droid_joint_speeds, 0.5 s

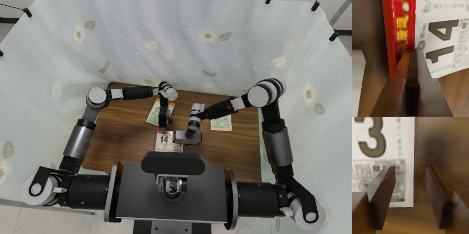R joints -142 -108 -47 102 -45 28 78, 321 -42 26, 5 13 -99, 2 -99 -13, 25. L joints -7 101 24 -62 -134 84 29, 396 75 33, -48 1 -88, -88 2 48, 0. Camera -92 -7 1182, 45 1 -89, 4 -100 1

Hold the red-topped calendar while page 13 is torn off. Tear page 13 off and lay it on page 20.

[-0.04, 0.00, 0.00, -0.02, -0.06, 0.00, 0.04, 0.68, 0.00, 0.00, 0.00, 0.00, 0.00, 0.00, 0.00, 1.00]
